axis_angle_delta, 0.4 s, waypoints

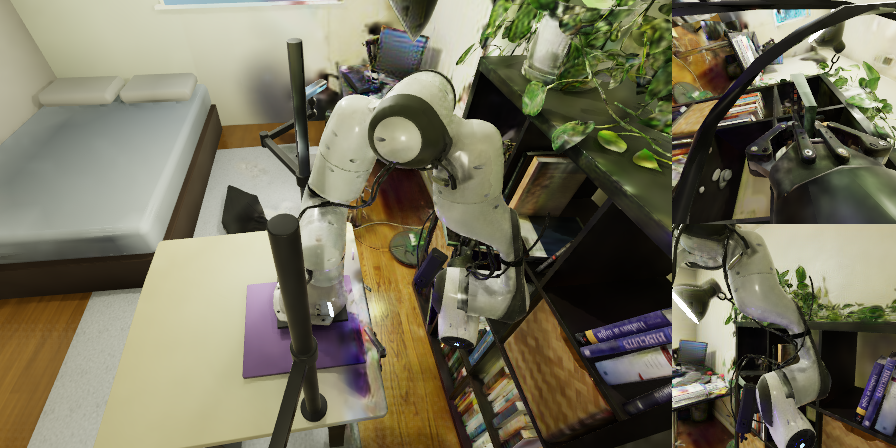R 407 52 449, 42 91 -5, 18 -3 98, 14. Camera -35 -528 1156, 8 69 -72, 99 -12 0

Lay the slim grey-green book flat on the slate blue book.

position: 1.7 2.2 -2.6; rotation: -0.19 -0.90 0.39 8.5; gripper: 0.0
